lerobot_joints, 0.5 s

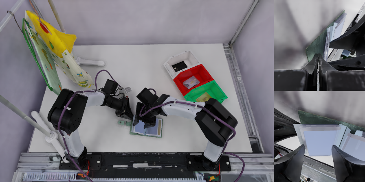R joints 50 103 60 -27 -13 59, 184 20 28, 5 42 -91, -11 -90 -42, 54. L joints -23 107 49 -14 52 -22, 223 57 24, -13 -80 -59, -9 -58 81, 0. Camera -134 2 972, 48 3 -88, 1 -100 -3
{"right_j1.pos": 49.8, "right_j2.pos": 102.6, "right_j3.pos": 60.3, "right_j4.pos": -26.9, "right_j5.pos": -12.8, "right_j6.pos": 58.9, "right_grip.pos": 63, "left_j1.pos": -22.5, "left_j2.pos": 106.9, "left_j3.pos": 49.3, "left_j4.pos": -14.5, "left_j5.pos": 51.6, "left_j6.pos": -22.3, "left_grip.pos": 0}

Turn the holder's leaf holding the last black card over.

{"right_j1.pos": 50.1, "right_j2.pos": 102.9, "right_j3.pos": 61.1, "right_j4.pos": -26.9, "right_j5.pos": -12.8, "right_j6.pos": 59.6, "right_grip.pos": 77, "left_j1.pos": -23.8, "left_j2.pos": 107.5, "left_j3.pos": 49.2, "left_j4.pos": -11.8, "left_j5.pos": 51.4, "left_j6.pos": -24.6, "left_grip.pos": 0}
